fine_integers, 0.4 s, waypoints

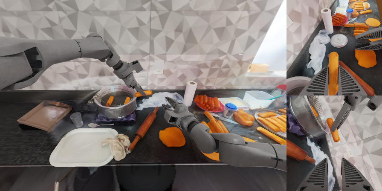R 618 -116 203, 94 30 -15, 23 -26 94, 43. L 688 21 228, 23 -52 -82, -96 -27 -10, 27. Base. Camera 51 26 620, 84 -1 -55, -1 -100 0
61822,-11624,20308,14369,14154,15545,4306,68815,2087,22784,21777,-16932,7606,2703,0,0,0

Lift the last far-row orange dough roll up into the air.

65281,-20090,18272,20211,10823,14407,4470,72880,8081,23188,25741,-11691,8448,2592,-24,-1,-1
